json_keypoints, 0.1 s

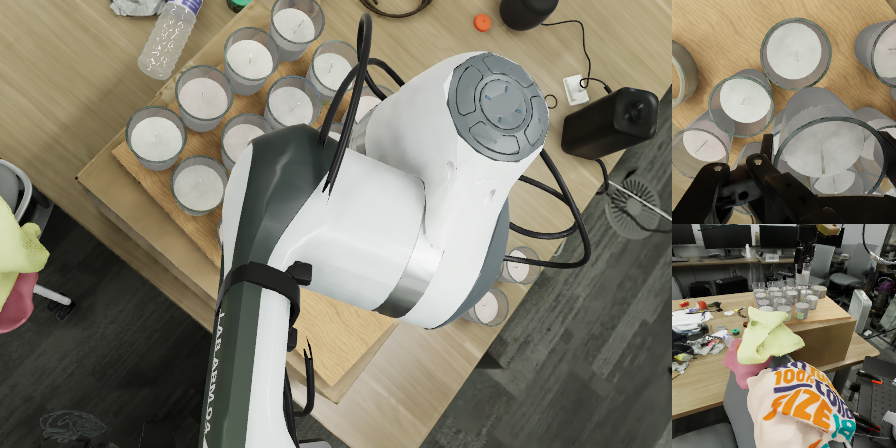R 580 -174 442, 7 0 -100, 3 100 0, 67. Camera 447 12 1114, 12 -25 -96, -1 -97 26
{"arm": {"points": [572.0, -173.3, 562.0, 578.7, -217.2, 442.4, 581.1, -130.3, 442.2]}}

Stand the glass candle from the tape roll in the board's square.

{"arm": {"points": [570.5, -137.5, 557.5, 582.3, -160.9, 438.2, 583.6, -114.7, 438.2]}}
